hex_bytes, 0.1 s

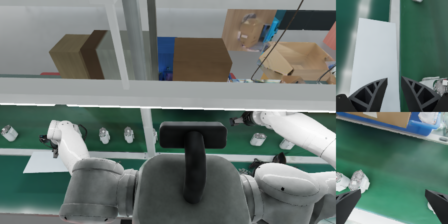R 371 708 603, -12 81 57, 97 -3 24, 89. L -565 805 516, -53 81 24, -2 -29 96, 29. Camera 951, 0 73 69, 100 0 0

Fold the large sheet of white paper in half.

80080080080080080001C8067FD7FB800800800AA2
